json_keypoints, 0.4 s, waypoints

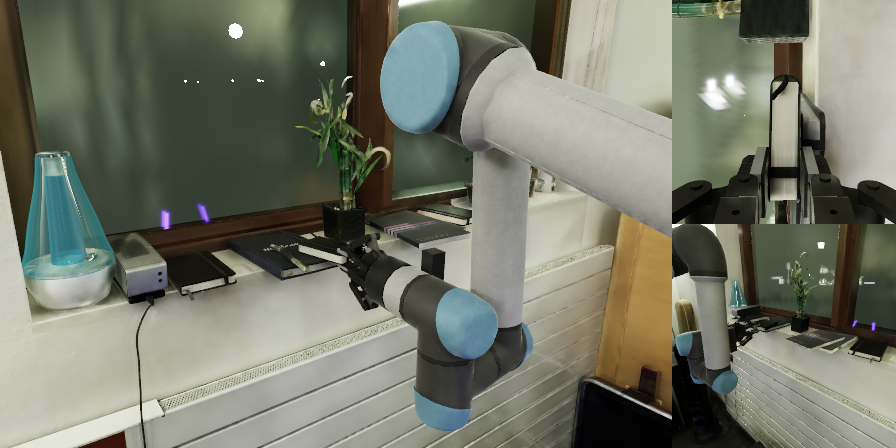R 607 152 28, 100 -8 -1, -1 0 -100, 17. Camera -20 620 312, 79 -56 -27, -58 -82 0
{"arm": {"points": [487.3, 162.0, 28.5, 607.0, 151.8, 45.9, 606.7, 151.9, 9.3]}}

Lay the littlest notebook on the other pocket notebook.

{"arm": {"points": [492.3, 178.9, 75.9, 611.8, 168.7, 86.0, 611.8, 168.7, 65.7]}}
